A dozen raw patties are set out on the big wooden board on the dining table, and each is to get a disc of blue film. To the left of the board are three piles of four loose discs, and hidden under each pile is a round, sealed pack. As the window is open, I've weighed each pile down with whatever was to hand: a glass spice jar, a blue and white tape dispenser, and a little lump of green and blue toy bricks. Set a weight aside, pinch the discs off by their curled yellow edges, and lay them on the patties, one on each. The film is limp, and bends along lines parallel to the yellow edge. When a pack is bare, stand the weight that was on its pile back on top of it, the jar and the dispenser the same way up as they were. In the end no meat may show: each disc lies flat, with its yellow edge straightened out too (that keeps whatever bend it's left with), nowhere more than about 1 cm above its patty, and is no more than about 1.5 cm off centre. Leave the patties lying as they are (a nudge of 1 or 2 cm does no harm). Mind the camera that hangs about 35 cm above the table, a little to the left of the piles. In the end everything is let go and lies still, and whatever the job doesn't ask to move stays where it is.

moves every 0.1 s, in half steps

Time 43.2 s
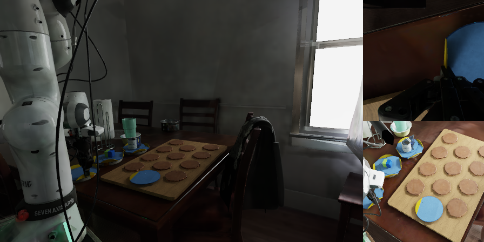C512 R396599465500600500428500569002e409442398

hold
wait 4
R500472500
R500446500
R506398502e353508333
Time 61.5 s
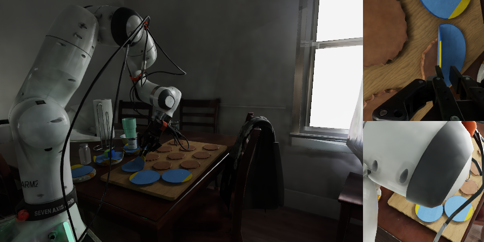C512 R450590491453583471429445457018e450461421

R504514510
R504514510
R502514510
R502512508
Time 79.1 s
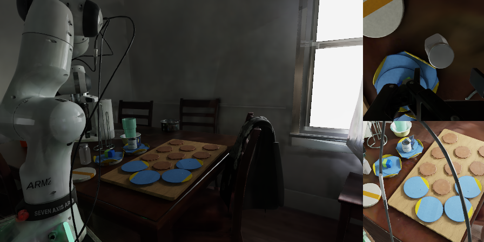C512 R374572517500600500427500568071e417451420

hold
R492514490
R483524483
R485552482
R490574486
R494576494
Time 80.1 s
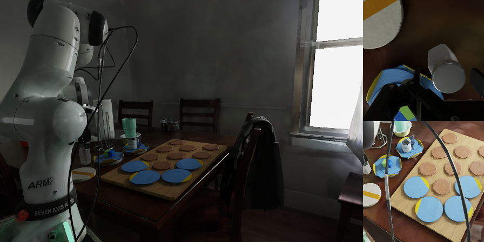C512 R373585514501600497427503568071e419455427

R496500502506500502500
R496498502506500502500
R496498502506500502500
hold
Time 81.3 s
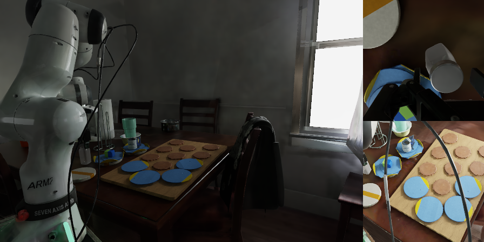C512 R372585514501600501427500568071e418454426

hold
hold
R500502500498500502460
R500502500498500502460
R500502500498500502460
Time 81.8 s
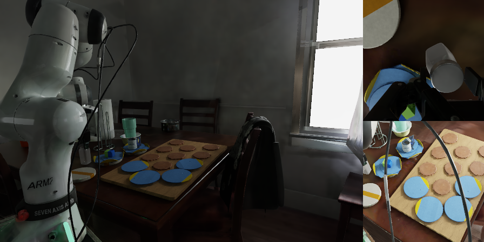C512 R372585514501600500427500568052e418454426

R498502500498500502460
R498502500498500502460
R498502498498500502460
R498502498498500502460
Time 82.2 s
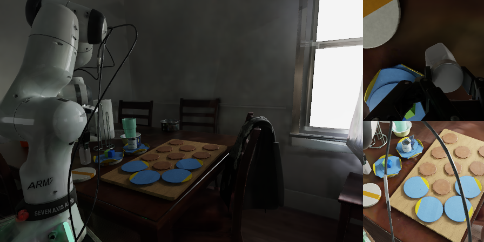C512 R373585515501600501427500568044e418454426

R498502498498500502460
hold
hold
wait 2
R498478498
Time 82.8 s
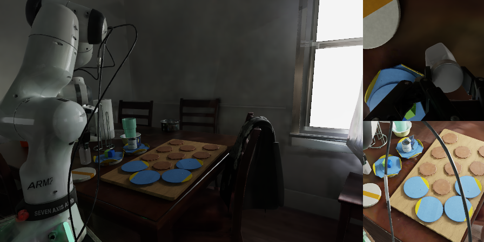C512 R373585514500600500427500569044e419454425

R498452498
R509432466
R522414433
R540426387502498494490
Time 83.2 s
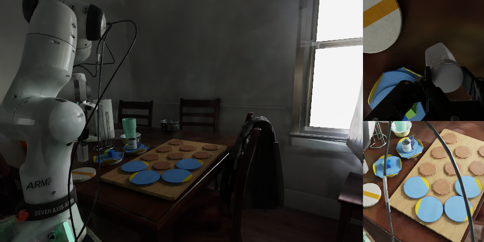C512 R371579511495600498428498569044e418451420

R557444350504498490490
R568464326506498488490
R576474323508498486490
R573496358512498486490
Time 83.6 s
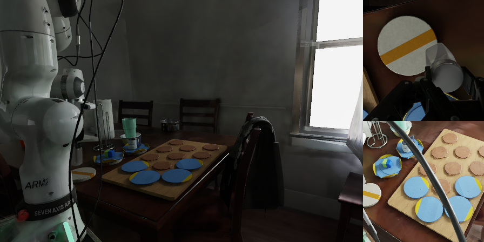C512 R376576488494600494427500568044e409442400

R567512394514500486490
R546522440514500488490
R527526471512500492490
R512516494510498496490
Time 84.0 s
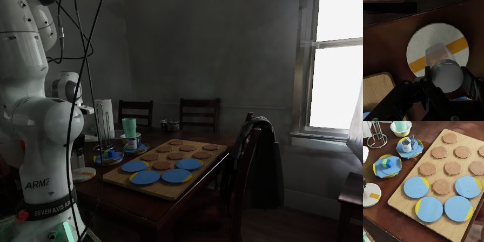C512 R383580476499600497427501569044e403441389

R504504506508498498490
R498496510508498498490
R498494510506498498490
R498494510506498498490
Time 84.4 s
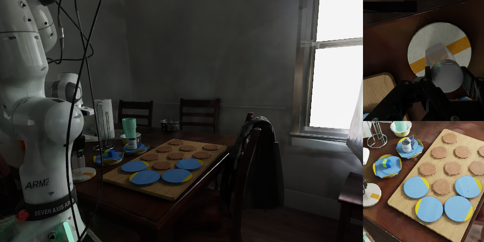C512 R384581476499600498427501569044e403441389

R498494510506498498490
R498496508506498498490
R500496504
hold
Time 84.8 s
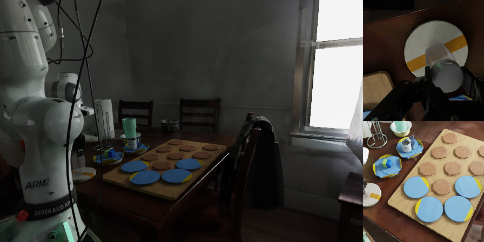C512 R383581477499600500427499568044e403441388

R502496500
R504496500
R504496500
R504498498
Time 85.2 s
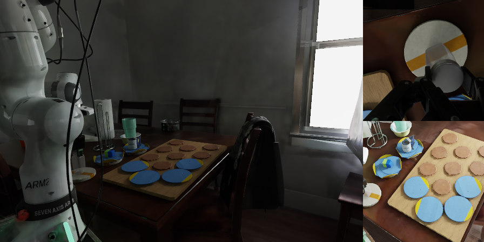C512 R383581478499600500427499568044e403441388

R502498498
hold
hold
hold
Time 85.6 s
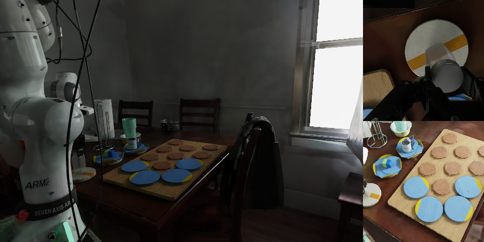C512 R383580477500600501426500568044e402441387

hold
hold
R500500500498502500522
R500500500498502500522
R500500500498500500522
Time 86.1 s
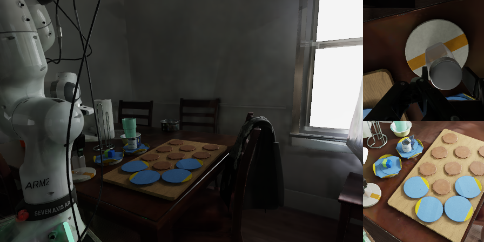C512 R383580477500600501427500568057e402441387

R500500500498500500514
R500500500498500500505
hold
hold
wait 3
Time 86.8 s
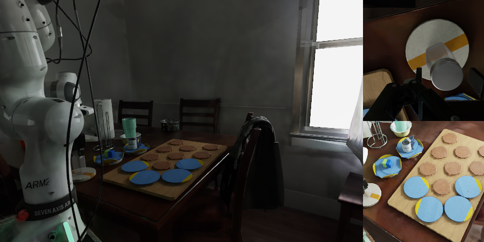C512 R384580477500600501427500568066e402441387

hold
hold
R500476504500502500500
R500452504500504500500
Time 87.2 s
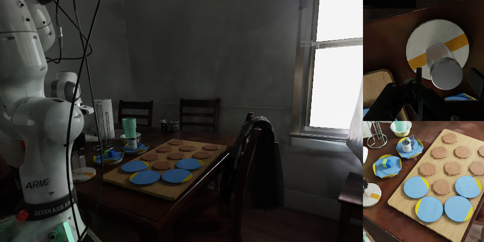C512 R384579477501600499427501568066e402441387

R513428526500528500500
R521412545502552502500
R532426565504576502500
R538448577502588504500
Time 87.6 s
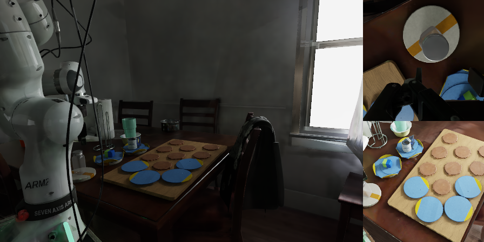C512 R388569484502600500447501585066e401440384

R543472583502596504500
R545488587500598504500
R541498595498598504500
R539502603498598506500
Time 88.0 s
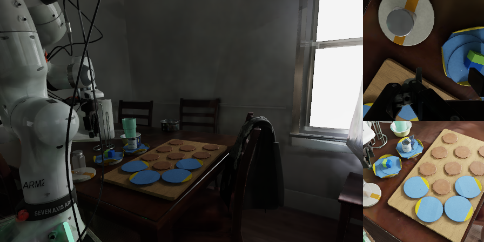C512 R397564496504600501494499600066e406441392

R542512617498580508500
R546522629498562510500
R536530617496538512500
R527534601496520512500
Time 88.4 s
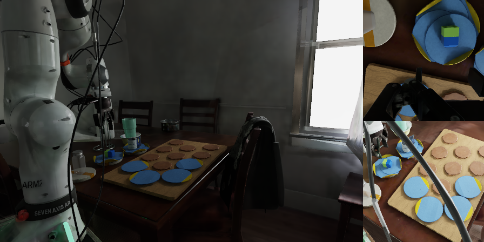C512 R407565512504600501525498597066e418444405

R506530566496508512500
R491520538498504508500
R481510519498500506500
R478502509
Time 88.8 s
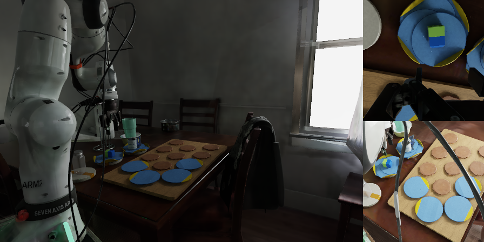C512 R410568518501600500528500596066e425448413

R478500505
R478502503
R482504501
R488504500
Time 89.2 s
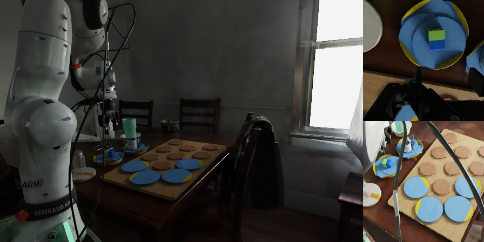C512 R408568519501600500527500596066e425448414

R494504502
hold
hold
hold
